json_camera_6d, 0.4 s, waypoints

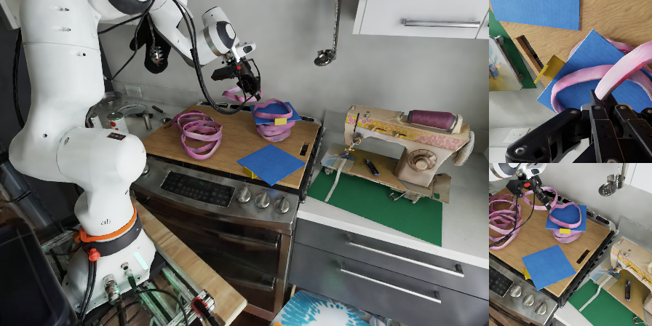R 50 -269 1028, 48 71 51, -59 -17 79, 7. Camera 646, -2 -81 -59
{"arm": {"position": [0.050, -0.269, 1.028], "rotation": [-0.645, 0.686, -0.338, -0.592, -0.168, 0.789], "gripper": 0.007}}

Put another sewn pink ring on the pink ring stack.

{"arm": {"position": [0.123, -0.249, 1.026], "rotation": [-0.783, 0.602, -0.155, -0.415, -0.320, 0.852], "gripper": 0.000}}
